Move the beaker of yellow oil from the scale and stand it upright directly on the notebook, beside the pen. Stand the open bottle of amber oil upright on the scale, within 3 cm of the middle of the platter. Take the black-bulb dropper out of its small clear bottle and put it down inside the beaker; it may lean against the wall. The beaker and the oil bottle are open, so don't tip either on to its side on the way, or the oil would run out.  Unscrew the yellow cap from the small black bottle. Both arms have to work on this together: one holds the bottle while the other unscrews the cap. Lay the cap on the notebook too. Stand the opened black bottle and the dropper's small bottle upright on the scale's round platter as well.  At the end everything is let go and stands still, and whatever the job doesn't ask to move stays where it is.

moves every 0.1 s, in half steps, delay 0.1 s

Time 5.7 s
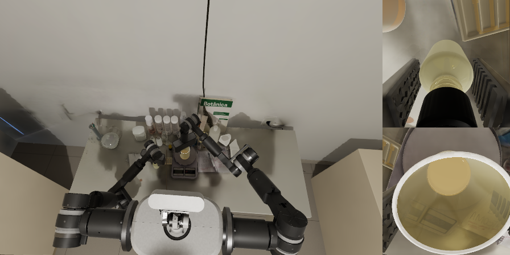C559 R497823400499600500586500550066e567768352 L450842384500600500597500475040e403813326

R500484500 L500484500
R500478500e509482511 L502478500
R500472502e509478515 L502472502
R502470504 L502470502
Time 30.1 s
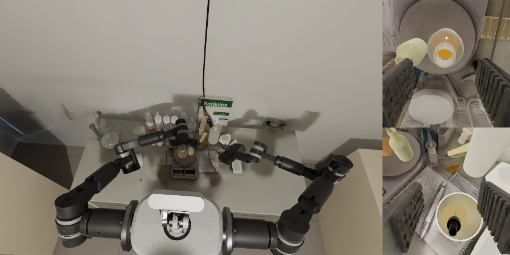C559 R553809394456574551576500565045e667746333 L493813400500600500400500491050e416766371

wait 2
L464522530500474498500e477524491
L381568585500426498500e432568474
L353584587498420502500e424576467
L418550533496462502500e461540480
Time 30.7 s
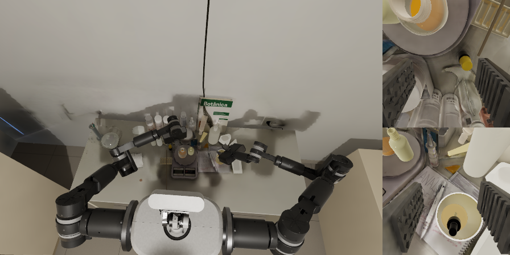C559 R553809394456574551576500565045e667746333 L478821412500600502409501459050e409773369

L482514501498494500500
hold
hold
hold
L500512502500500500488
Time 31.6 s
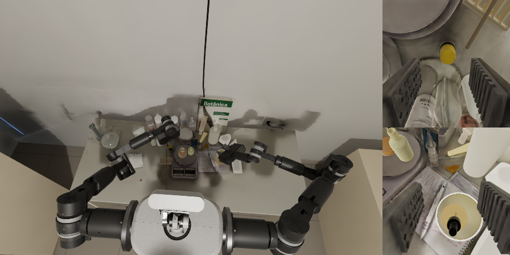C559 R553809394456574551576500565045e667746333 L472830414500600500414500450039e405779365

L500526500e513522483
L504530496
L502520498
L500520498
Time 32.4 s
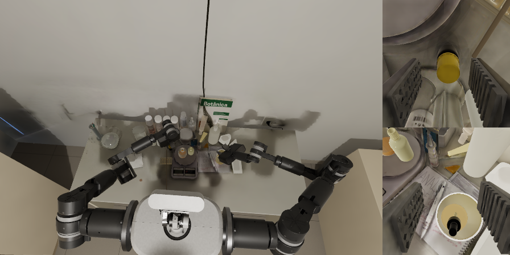C559 R553809394456574551576500565045e667746333 L472840414500600500414500450039e406784362

L500512500e509512489
L504508496498500500471
L502502498500500500471
L500500500500500500487
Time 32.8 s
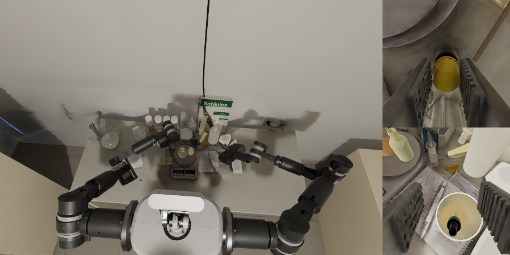C559 R553809394456574551576500565045e667746333 L472841414499600500414499450022e407785361

L498500500500500500490
L500500500500500500490
L500500500500500500490
L502492502
L500484500
L496480492
L493480486
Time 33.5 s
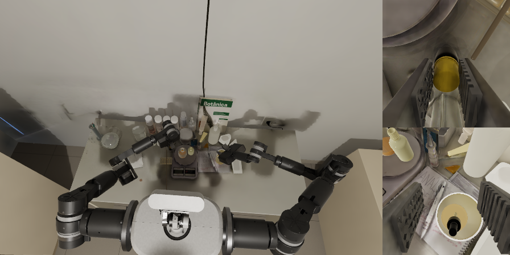C559 R553809394456574551576500565045e667746333 L471839414499600500413499450021e407785361

L491480485
L493484484
L493484484
L493482482
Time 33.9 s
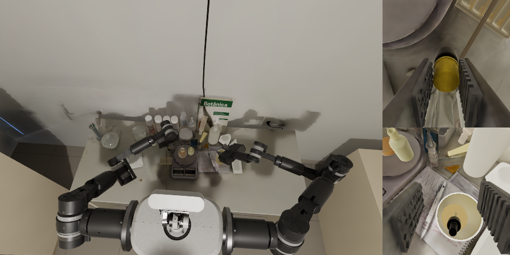C559 R553809394456574551576500565045e667746333 L470835411499600500414499450021e405786361

L491480483
L493482486
L493484486
L491482483e499512490
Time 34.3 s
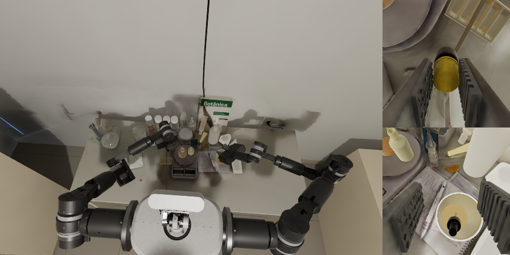C559 R553809394456574551576500565045e667746333 L468831408499600500414499450021e403787360

L491480483e499512490
L495484484
L498492492
hold
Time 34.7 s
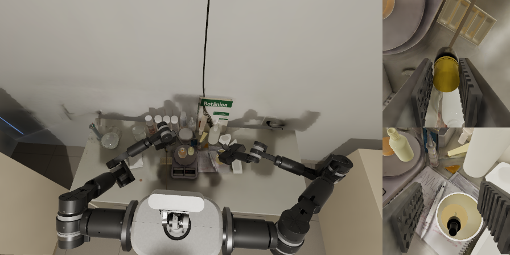C559 R553809394456574551576500565045e667746333 L467827404499600500413499450021e403788359

hold
hold
R494504500502500502500e498508500
R472514500504496506500e488532501
R444528495509492510500e476562499
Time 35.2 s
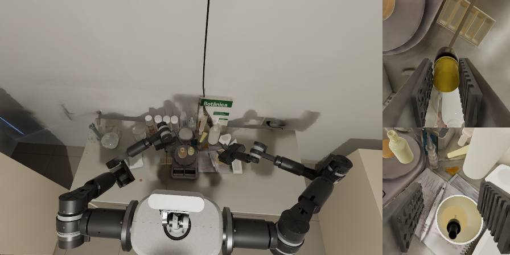C559 R550810394454572552575500566045e665751333 L467827404499600500413500450021e403789359

R419540491513490513500e462590496
R401548480513488517500e451614485
R388550471515490521500e442632467
R383548461516492525500e433642448
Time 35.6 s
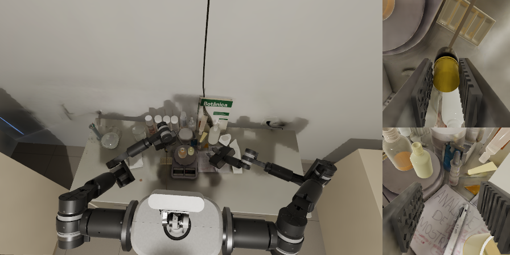C559 R531817393442558557570499572045e656771328 L467827404499600500413500450021e403789359

R385546451516494525500e427644426
R397544446515498523500e422640405
R408538443513502523500e421628389
R426536442513506521500e422610376
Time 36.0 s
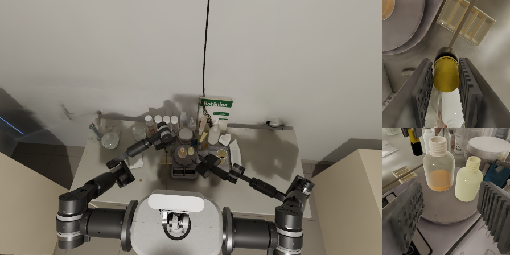C559 R510824385433538563568500573045e641798312 L467827404499600500413500450021e403789359

R442532443511508515500e426590374
R457532447507508510500e431570380
R469526456504508508500e444548397
R480522467502508506500e457530420
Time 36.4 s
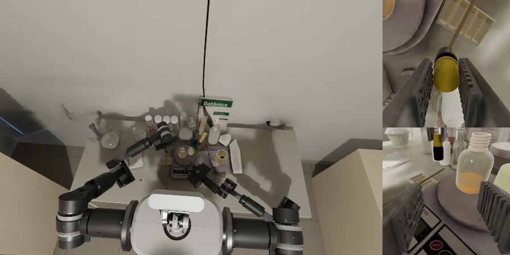C559 R500830375434527570572499569045e628813290 L467827404499600500413500450021e403789359

R489516479e475516451
R495506490e491506481
R500502498
hold
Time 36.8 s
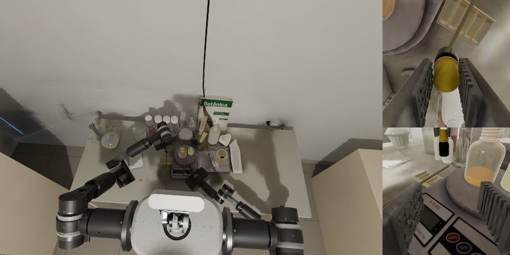C559 R499832373435526571574500568045e624816282 L467827404499600500413500450021e404789358

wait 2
L536502468498508500490e526506492
L610498397498530500490e579518473
L659486344500546500490e616522457
L632480368500536498490e598514460
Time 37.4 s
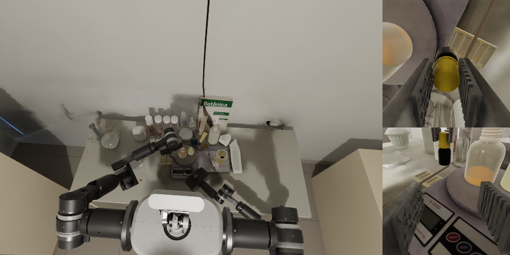C559 R499832373435526571574500568045e624817282 L480827390498600500407498462021e411790356

L563488440500516496490e547506479
L515496487
hold
hold
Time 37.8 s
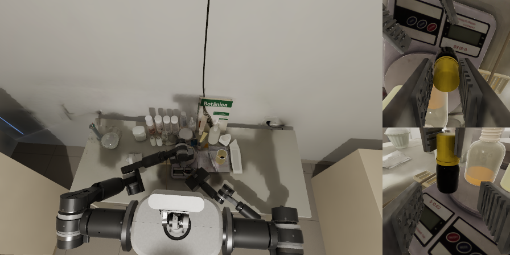C559 R499832373435526571574500568045e623817282 L493825378500600500404500473021e422792351

hold
R490502507
R483502515
R479502519
R487500515
R487498513
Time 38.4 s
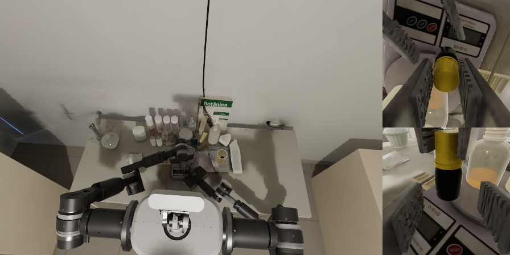C559 R496832376435526571574500567045e620817284 L493825378500600500404500473021e422792351

R483500519 Le507506490
R479498521 Le509506489
R487498515 L502500496
R490498509 L500500500
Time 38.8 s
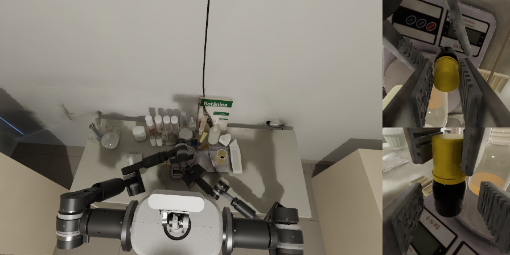C559 R493832379435526571574500567045e617817288 L493825378499600500404500473021e423793350

R492500508
R496498504502500500468
R498498502502500500468
R500500500500500500484
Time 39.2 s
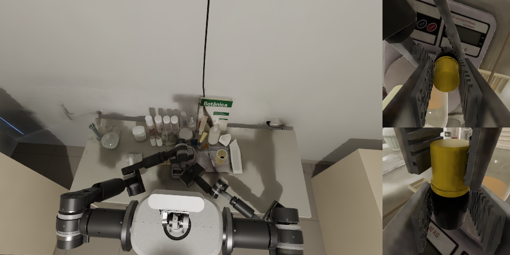C559 R492832380435525571574499568027e616817289 L493825378500600500404500473021e423793350

R500500500500500500490
R500500500500500500489
R500500500500500500489
L500500500500454500490
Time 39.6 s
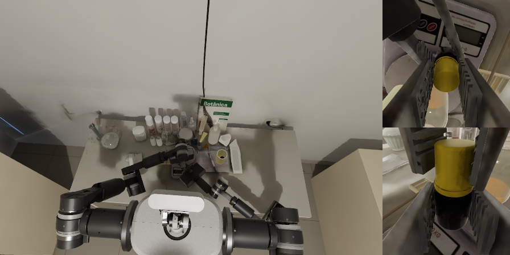C559 R491832380435525571574499568024e616817289 L493825378500600500404500473021e424794349

R500502500 L500500500500406500490
L504502496498398498490
R500502500 L506502494498398498490
R500504500 L506500494498398498490e528512468
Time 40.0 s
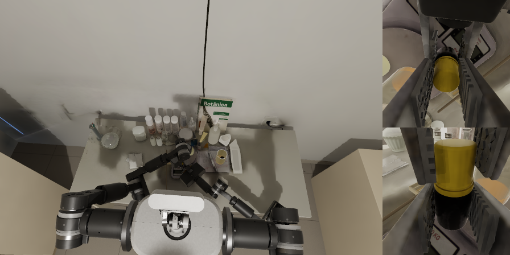C559 R491832381435525572574499568024e616817289 L493824379500600501442501419021e430797342

L504502494498400498490e521506477
L500500500500400500490
R500502500 L504500496500398500490
L504500496500400500490e498498504
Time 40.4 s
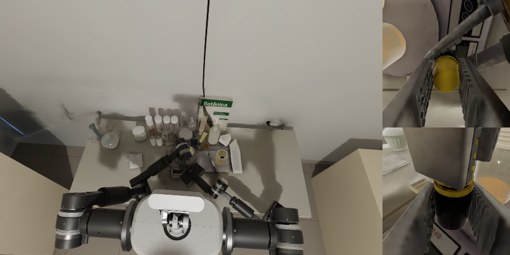C559 R491832380434525571573499568024e616817289 L493824379500600501520500402021e435799336

R500504500 L500500500500400500490e492498508
L498500502500398500490
L500500500500400500490
L502500498500400500490e494498506
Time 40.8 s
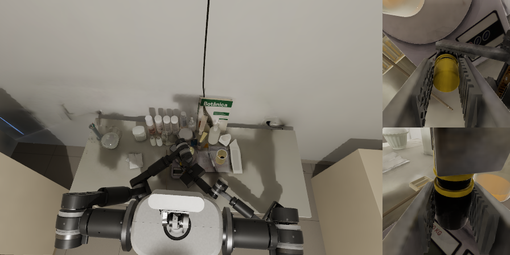C559 R491833380435525571573499568024e616818288 L493825379500600501585500448021e435799336

L500500500500400500490e492498508
L498500502500400500490
L500500500500400500490
L502500498500400500490e494500504
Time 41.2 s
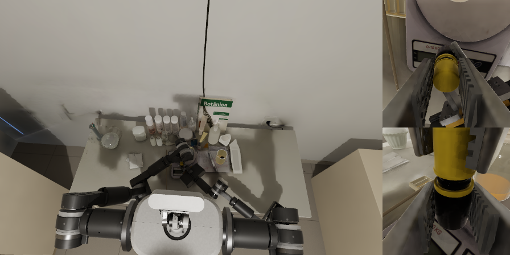C559 R491833380435525571574499568024e616818288 L493825379500600501593500536021e435799336

L502500500500400500490e492498508
L500496500500448500490
L500490500500494500490
L500480500e482486529
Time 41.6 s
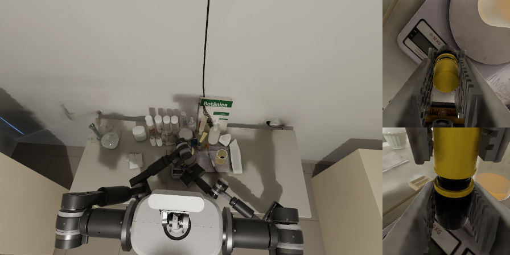C559 R491834380435526571574499568024e616818288 L493824379499600500569500573021e435798337

L502474500e478482539
L496470506
L498482504
R507502510 L500494502
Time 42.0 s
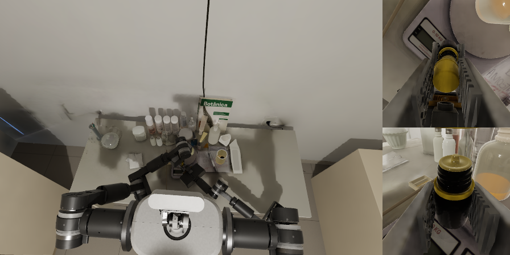C559 R491834380435526571574499568025e616817288 L493820378499600500569501572021e433796342

R513506519 Le475490526
R517506523 Le472488532
R517506523 L494498506
R515506521
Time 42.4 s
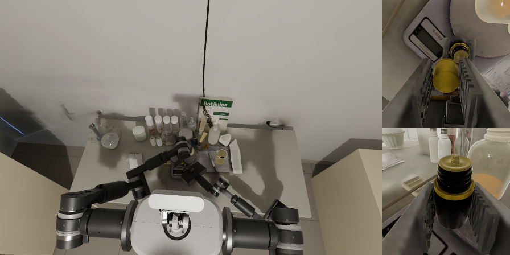C559 R494834384435525571574499568025e618816292 L493819379499600501569500572021e430794346

R515510519
R515512521 Le477488525
R515512521 Le475488526
R513508515 L494498506
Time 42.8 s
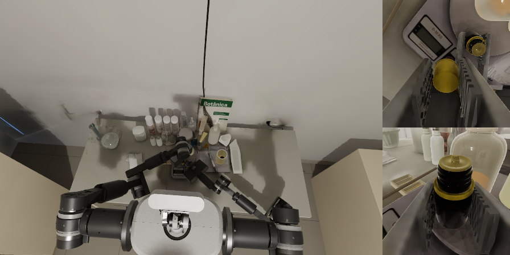C559 R497836388435525571574499568025e620815294 L493819378500600500569501572021e429793347

R506510506
R502512502
R500510500
R500508500 Le485492517
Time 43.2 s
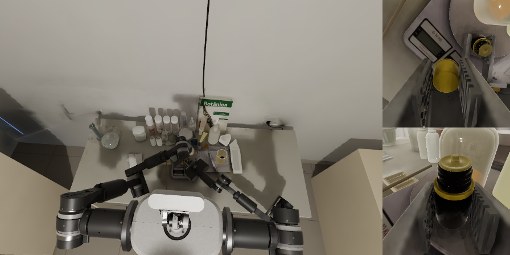C559 R498838390435525571574499568025e621815295 L493819379499600500569501572021e428793348

R500504500500500500514 Le485492515
R500502500498500500514 L496500502
R500502500498500500506
hold
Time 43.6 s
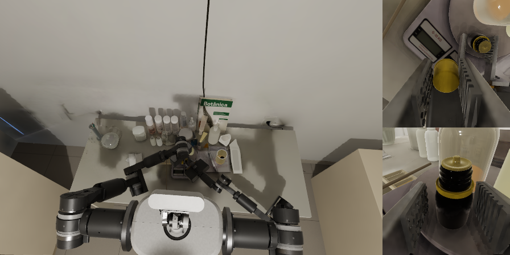C559 R498839390435525571574499568038e621815295 L493819379499600500569500572021e427792350

hold
hold
R508492492 L502494500
R513484485 L502486500
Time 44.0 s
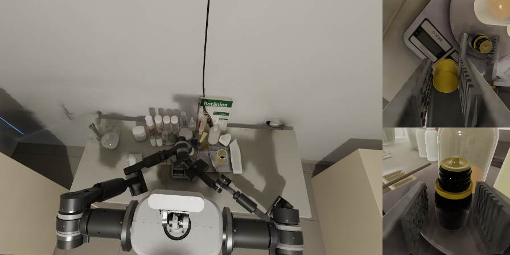C559 R498838390435525571574499568038e621815295 L493819379499600500569501572021e426792350

R515482483 L500484500
R515486483 L500484500
R515484483 L500484502
R515484483 L502484502e495488514
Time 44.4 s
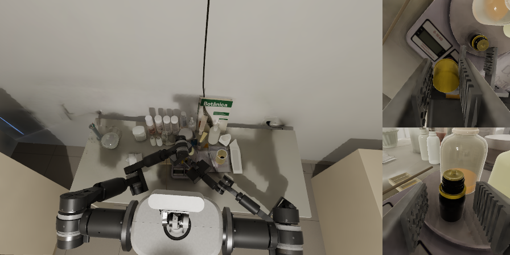C559 R501835386435525571574499568038e625814293 L493816379499600500569501572021e427790351

R511488489 L502488500e493488514
R506496496 L498496502
hold
hold
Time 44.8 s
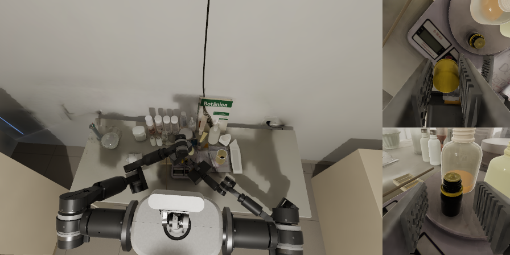C559 R503833384435525571574499568038e632811292 L493814379499600500569500572021e427789353

hold
R517494479502494500500e534488500
R556482433504480500500e606452504
R588476399500470498500e656418503
R583484417498476496500e630420502
R546498467500492496500e560460500
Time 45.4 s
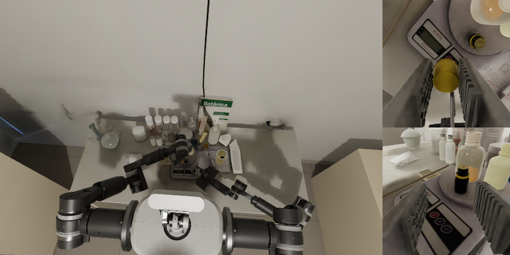C559 R514828369424525561563500578038e646804292 L493814379499600500569501572021e427789353

R516504495
hold
hold
hold
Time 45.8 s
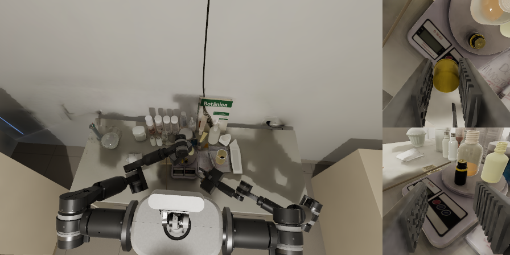C559 R517828367423525559561500579038e653799292 L493814379499600500569501572021e427789352

hold
L510506501500502498490e502502498
L537524510502510494490e508502494
L565544518505520490490e515504489
L588562525509528487490e521504487
L598572528513534485490e527504482
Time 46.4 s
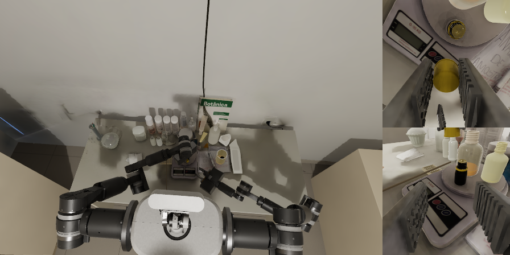C559 R517828367423525559561500579038e653799292 L504820382506600503577493564021e429789351

L596576530515538487490e529504480
L590574529517538489490e529502482
L578562525517534491490e525502484
L555550519516526495490e521502487
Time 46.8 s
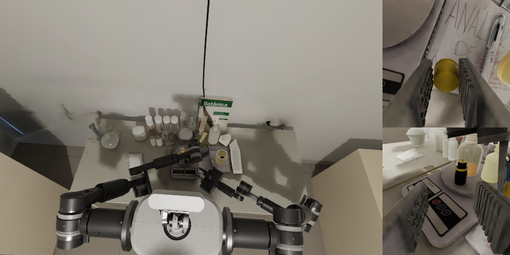C559 R517828367423525559561500579038e653799292 L524836389519597513590477537021e434790348

L533530510510516497490e513500491
L510512501502506500490e506500498
hold
hold
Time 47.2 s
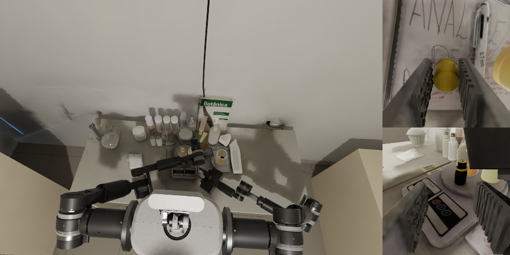C559 R517828367423525559561500579038e653799292 L530841391523596516593474526021e437790346

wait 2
L502512498
L500524500
L498520500
L498514500e507512482
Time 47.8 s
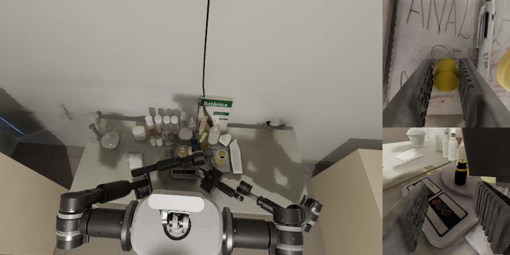C559 R517828367423525559561500579038e653799292 L531844391523596516593474526021e437791345

L500514498e509514479
L504512494
L500508498
L500502500500500500514
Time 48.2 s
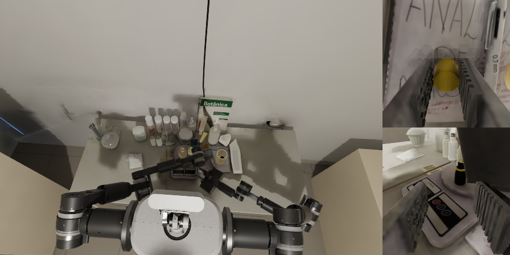C559 R517828367423525559561500579038e653799292 L531846391522596516593474526021e438792343

L500500500500500500513
hold
hold
hold
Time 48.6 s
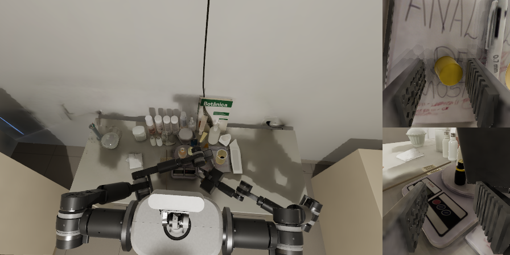C559 R517828367423525559561500579038e653799292 L531846391522596516593474526033e438792343

hold
L500488500
L500476500
L500484502
L502482502500500500507
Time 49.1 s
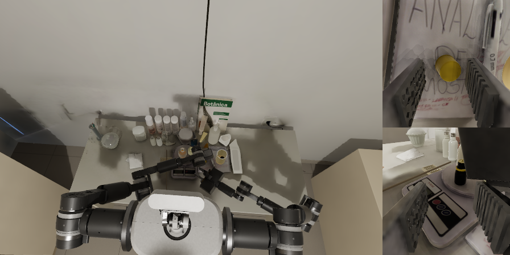C559 R517828367423525559561500579038e653799292 L530844391522596516593474526033e438792344

L500476500500500500507
L502470502
L502472500
L500480502
